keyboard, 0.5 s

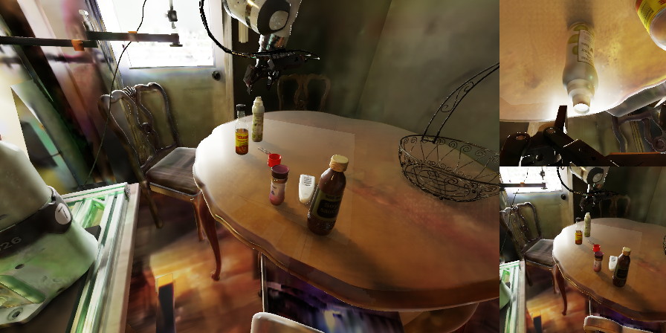R 37 174 814, -21 91 35, -83 2 -56, 88. Camera 414, 1 55 83, 100 -1 0

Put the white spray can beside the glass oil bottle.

> d9 r1 w15 k1 l1
